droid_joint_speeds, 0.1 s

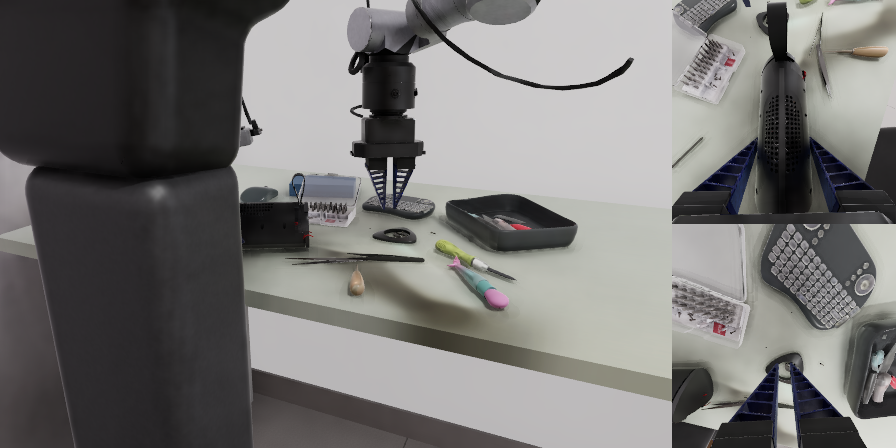R joints -71 -42 72 -82 -74 78 -65, 385 -147 49, 0 0 -100, 53 -85 0, 18. L joints 14 27 -31 -132 25 65 117, 208 41 28, 30 -54 -79, -88 -48 -1, 73. Camera -441 -407 300, 87 38 -32, 40 -92 0

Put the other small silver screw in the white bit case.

[0.15, -0.16, -0.10, -0.06, 0.07, 0.02, -0.80, 0.82, 0.00, 0.00, 0.00, 0.00, 0.00, 0.00, 0.00, 0.68]
